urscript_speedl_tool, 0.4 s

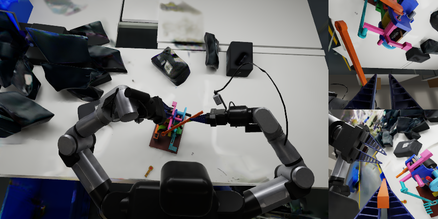R 141 869 310, -95 28 11, 29 74 61, 11. L 42 874 340, 57 80 17, -23 -4 97, 25. Camera 1298, 2 93 38, 100 -2 0

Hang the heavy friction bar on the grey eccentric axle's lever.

speedl(in_tool([0.045, -0.031, -0.084, -0.20, 0.01, -0.95]), a=5) # right
rq_move(255) # right
speedl(in_tool([-0.048, 0.034, 0.022, -0.20, -0.23, 0.41]), a=5) # left
rq_move(191) # left
